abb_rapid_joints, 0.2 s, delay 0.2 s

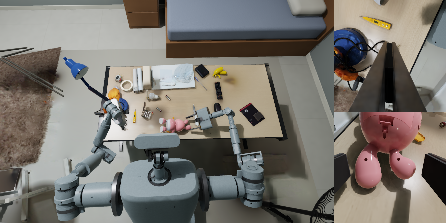R joints 155 -66 -106 -59 84 92 -106, 447 -219 41, -8 82 -57, 97 19 13, 88. L joints -150 -94 127 -119 -15 134 27, 455 236 228, 13 -6 -99, -96 -26 -11, 0. Camera 23 -27 1402, 36 -2 -93, -5 -100 0
T_ROB_R: MoveAbsJ [154.8,-65.5,-106.3,-59.0,84.1,92.2,-105.7], vmax, fine, tool0;
T_ROB_R: g_MoveTo 88.0;
T_ROB_L: MoveAbsJ [-150.4,-94.0,126.7,-119.3,-15.2,133.7,27.5], vmax, fine, tool0;
T_ROB_L: g_MoveTo 0.0;

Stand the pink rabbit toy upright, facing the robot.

T_ROB_R: MoveAbsJ [154.8,-66.6,-107.0,-58.4,83.3,91.1,-106.2], vmax, fine, tool0;
T_ROB_L: MoveAbsJ [-150.8,-93.9,126.4,-118.8,-15.6,133.9,27.7], vmax, fine, tool0;
